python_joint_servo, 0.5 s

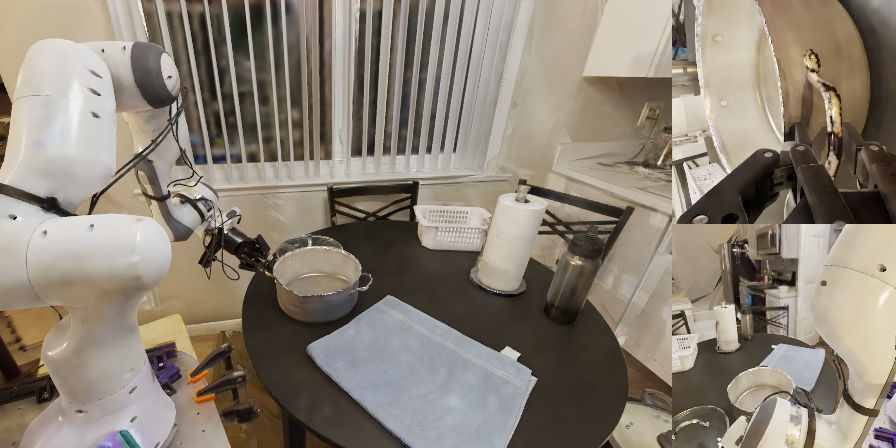R joints 66 37 -6 -119 -58 115 64, 400 315 86, 58 -63 -52, -35 38 -85, 29. Camera 91 -482 628, 51 75 -43, 83 -56 1
arm.servo_j([1.160, 0.639, -0.113, -2.073, -1.013, 2.005, 1.120])
arm.gripper.move(0.029)

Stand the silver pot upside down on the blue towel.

arm.servo_j([1.160, 0.633, -0.116, -2.082, -1.011, 2.013, 1.119])
arm.gripper.move(0.000)
